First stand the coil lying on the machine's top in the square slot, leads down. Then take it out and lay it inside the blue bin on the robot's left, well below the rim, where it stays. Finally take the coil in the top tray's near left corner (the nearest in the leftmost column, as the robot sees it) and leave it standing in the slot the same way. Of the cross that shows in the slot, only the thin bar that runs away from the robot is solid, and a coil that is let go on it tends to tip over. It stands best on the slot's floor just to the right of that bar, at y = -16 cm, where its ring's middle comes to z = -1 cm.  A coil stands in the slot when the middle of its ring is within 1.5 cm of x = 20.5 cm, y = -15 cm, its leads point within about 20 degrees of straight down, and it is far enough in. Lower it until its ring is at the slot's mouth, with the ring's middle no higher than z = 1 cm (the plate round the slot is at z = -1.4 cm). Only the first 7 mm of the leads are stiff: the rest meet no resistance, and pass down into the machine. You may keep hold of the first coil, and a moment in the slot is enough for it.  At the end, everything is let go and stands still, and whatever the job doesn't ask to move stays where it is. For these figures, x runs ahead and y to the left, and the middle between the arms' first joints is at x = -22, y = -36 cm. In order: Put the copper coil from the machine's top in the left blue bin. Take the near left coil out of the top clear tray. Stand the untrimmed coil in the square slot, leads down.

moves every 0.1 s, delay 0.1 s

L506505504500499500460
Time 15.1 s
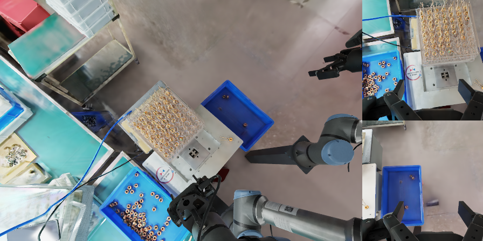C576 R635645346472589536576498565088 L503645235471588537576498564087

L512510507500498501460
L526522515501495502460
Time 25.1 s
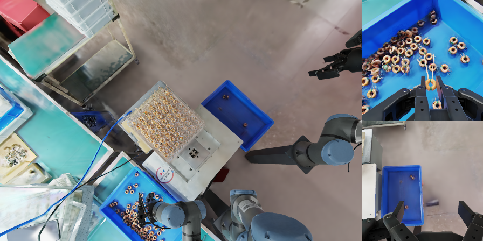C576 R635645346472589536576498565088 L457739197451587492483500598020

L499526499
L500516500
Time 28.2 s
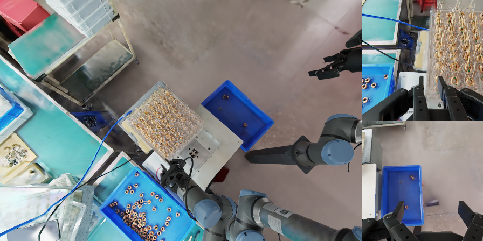C576 R635645346472589536576498565088 L483693256450572549567495574026

L500511521
L498505508
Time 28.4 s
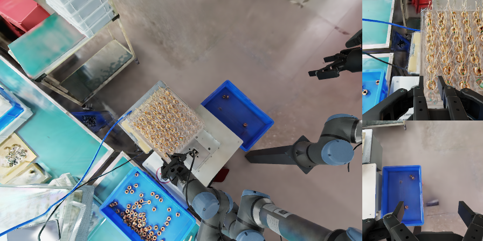C576 R635645346472589536576498565088 L483695260451571550568496573026

L499502504
L498498500
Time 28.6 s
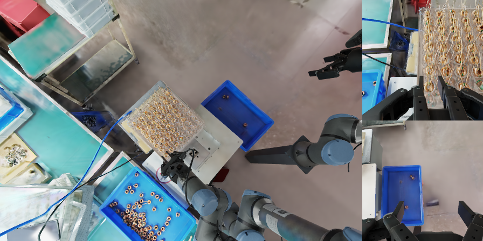C576 R635645346472589536576498565088 L483696261451571550568496573026

L499498501
L499498501
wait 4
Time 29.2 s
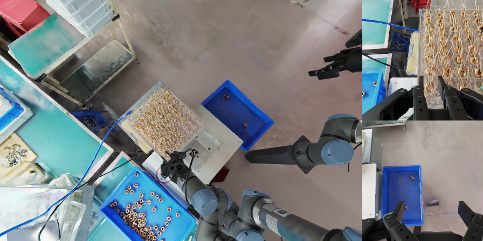C576 R635645346472589536576498565088 L483696261451571550568496573026

hold
L497505502
L495509505
L493512507500501500500
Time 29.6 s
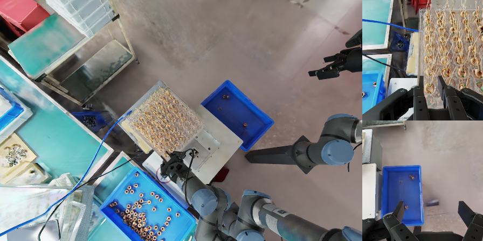C576 R635645346472589536576498565088 L482697262451571550568496573026

L494511507
L495509505
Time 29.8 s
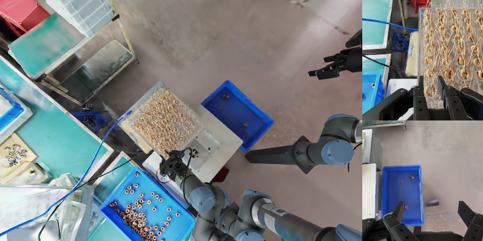C576 R635645346472589536576498565088 L481699263451571551569496572026

L497507504
L498505502
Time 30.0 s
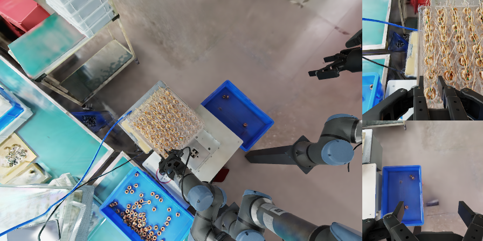C576 R635645346472589536576498565088 L480701264451571551569496572026

L498504501
L499502500500501500474
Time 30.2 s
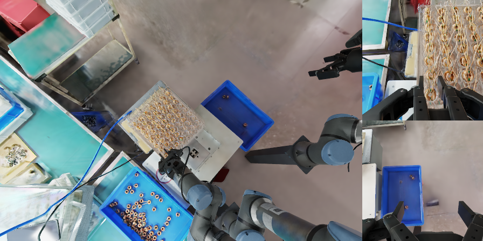C576 R635645346472589536576498565088 L480701264451571551569496572026

L499501500500501500474
L500500500500501500476
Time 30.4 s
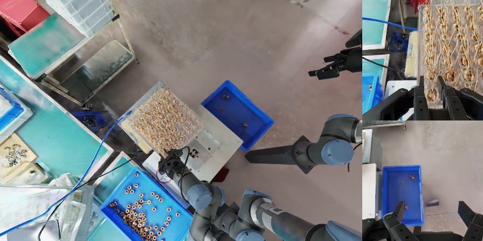C576 R635645346472589536576498565088 L480702264452571551570496572008

L500500500500500500492
L500500500500500500494
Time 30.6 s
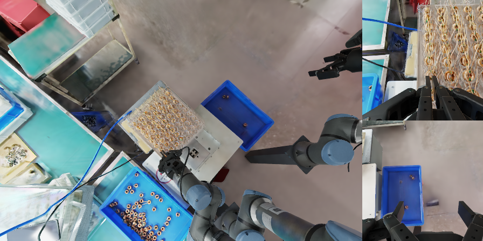C576 R635645346472589536576498565088 L480702264452571551570496572006

L500500500500500500494
L500492500500500500494
L500483500
